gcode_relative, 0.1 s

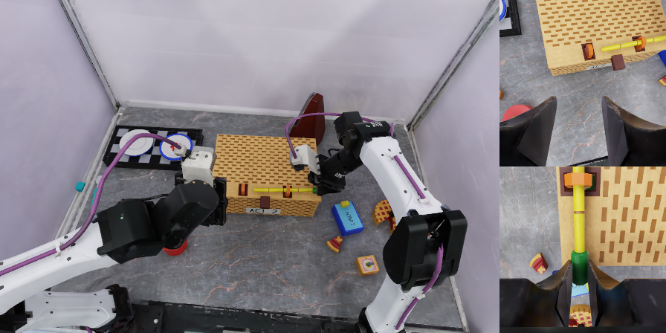R 342 -175 163, -2 49 -87, 100 4 0, 18. L 227 86 281, 82 -21 -53, -17 -98 14, 51. Camera -83 -12 884, 55 3 -83, 8 -100 2

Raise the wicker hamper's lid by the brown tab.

T1 G91 G1 X0.3 Y-5.2 Z0.3 A0.0 B0.0 C-0.2 S0.0
T2 G91 G1 X-0.3 Y-6.0 Z-6.9 A0.6 B-0.5 C0.4 S50.1
